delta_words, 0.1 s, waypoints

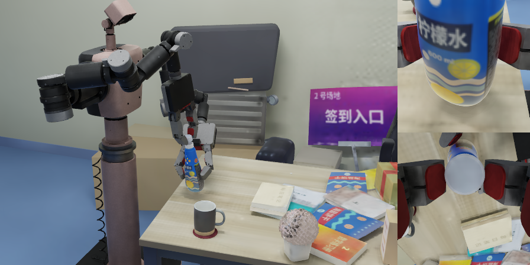R -44 668 1739, 16 98 7, 57 -15 81, 32. L -27 825 1728, -13 56 -82, -96 13 24, 53. Camera 931, 0 34 94, 100 0 0

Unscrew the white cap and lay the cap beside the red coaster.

R left 1 up 3 tipaway 0 close 1 L right 3 up 1 away 1 tipnear 1 close 48
